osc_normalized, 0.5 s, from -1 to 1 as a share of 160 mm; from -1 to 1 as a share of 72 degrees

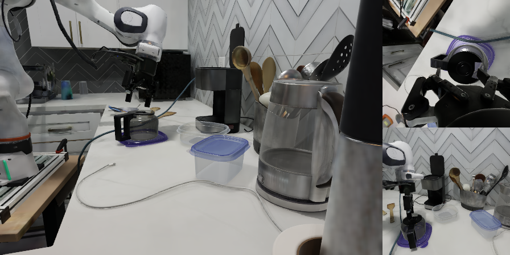R 468 -63 125, -23 -23 -95, 63 70 -33, 87. Camera 564 -936 272, 10 96 -26, 99 -11 1

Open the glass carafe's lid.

[0.003, 0.004, -0.104, -0.006, 0.005, -0.001, -1.00]
